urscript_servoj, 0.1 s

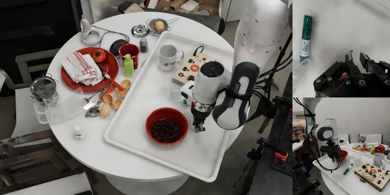R joints 7 39 0 -140 0 180 -22, 440 69 47, 1 2 -100, -49 87 2, 22. Camera 321 713 1148, 26 -51 -82, -89 -45 -1
servoj([0.1272, 0.6738, 0.0062, -2.4468, 0.0085, 3.1432, -0.3887])
rq_move(188)

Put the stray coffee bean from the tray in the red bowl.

servoj([0.1308, 0.6977, -0.0016, -2.4294, -0.0008, 3.1604, -0.3995])
rq_move(189)
